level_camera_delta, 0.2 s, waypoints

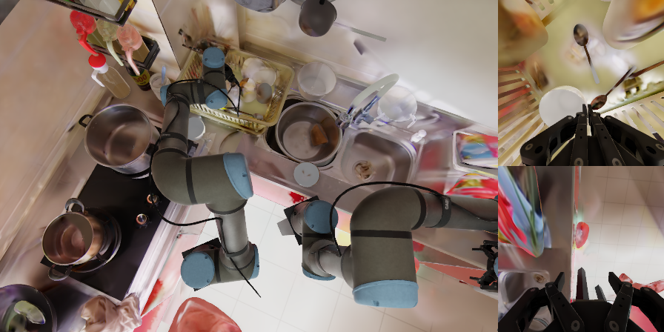R 738 947 -82, -4 100 -2, -31 -3 -95, 88. L -171 1092 594, -15 99 3, 64 12 -76, 5. Camera 1171, 0 97 26, 100 0 0

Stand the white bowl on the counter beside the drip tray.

R500500500 L500500500500500500495
